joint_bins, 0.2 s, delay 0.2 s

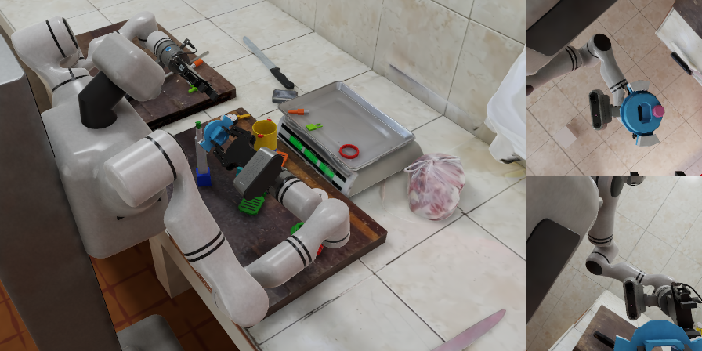R joints 9 97 -83 -88 -52 -94 66, 222 -54 286, -9 100 -2, 82 8 57, 32. L joints -17 -86 90 79 40 90 36, 264 72 316, -5 -100 2, 65 -5 -76, 36. Camera -221 -833 1010, 42 60 -68, 82 -58 0

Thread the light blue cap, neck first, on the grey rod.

129 131 128 131 130 126 126 76 126 124 131 128 128 126 124 152
